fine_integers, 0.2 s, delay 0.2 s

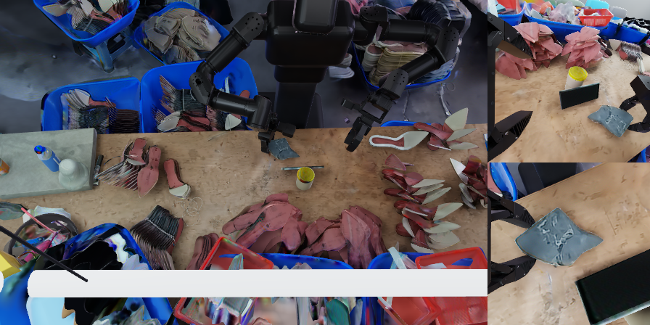R 302 -147 14, 4 11 -99, 93 -36 0, 55. L 407 161 165, 55 -46 -70, -73 15 -67, 94. Camera 1235 -268 1668, -46 0 -89, 0 100 0
30222,-14654,1362,-25301,-17394,-1404,5453,40723,16141,16510,-15719,22283,-11148,9440

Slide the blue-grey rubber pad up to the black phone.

31183,-12484,1514,-25288,-17387,-1492,5454,40723,16141,16504,-15737,22273,-11126,9402
